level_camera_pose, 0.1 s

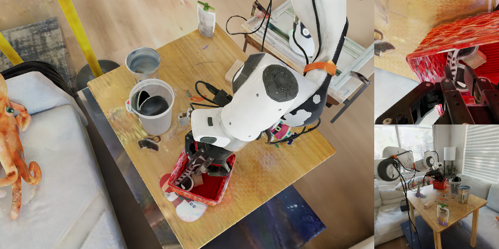R 14 709 245, -40 91 -10, 71 24 -67, 23. Camera 775, -1 89 46, 100 1 0
R504677311460591490571524433023

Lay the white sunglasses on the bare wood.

R501680310458590489570524433023
